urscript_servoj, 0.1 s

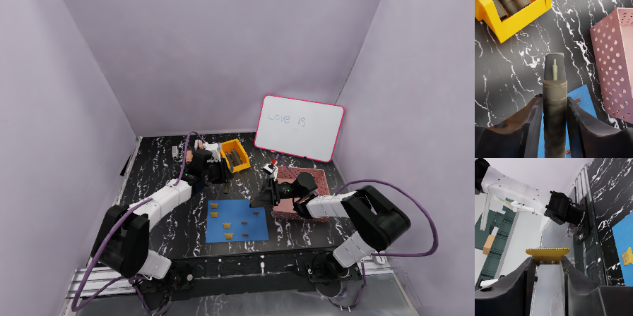R joints 28 92 29 72 -66 71, 195 -13 190, -7 100 4, 46 7 -89, 25. L joints -26 85 55 -4 13 -25, 350 77 149, 63 -55 -54, -32 -82 47, 22. Camera -124 68 826, 64 -4 -76, -5 -100 1
servoj([0.4879, 1.6076, 0.4997, 1.2510, -1.1501, 1.2393]) # right
rq_move(181) # right
servoj([-0.4536, 1.4892, 0.9595, -0.0711, 0.2315, -0.4286]) # left
rq_move(189) # left

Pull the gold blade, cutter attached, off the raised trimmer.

servoj([0.5017, 1.5936, 0.4998, 1.2110, -1.1243, 1.2704]) # right
rq_move(255) # right
servoj([-0.5029, 1.6042, 1.1109, -0.1077, -0.0189, -0.4439]) # left
rq_move(254) # left
